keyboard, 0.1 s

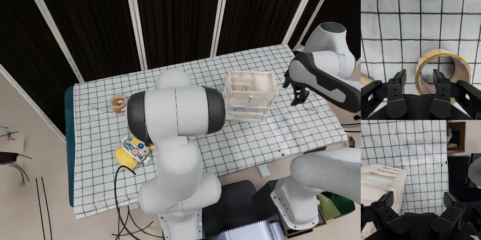R 449 803 596, -1 100 -2, 14 -2 -99, 85. L -23 1054 556, 1 100 1, 24 1 -97, 45. Camera 1106, 0 86 51, 100 0 0

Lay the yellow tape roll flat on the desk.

L> x40
